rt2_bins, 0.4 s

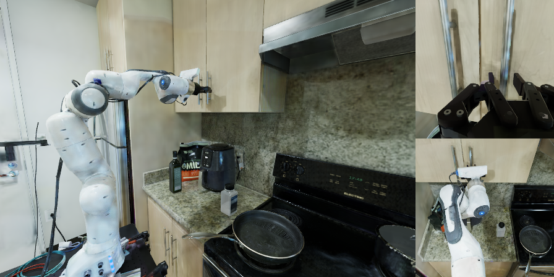R 634 123 718, 97 23 0, 23 -97 0, 39. Camera -55 -735 576, 62 77 -15, 78 -63 1

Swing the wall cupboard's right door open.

0 129 128 128 128 128 128 254
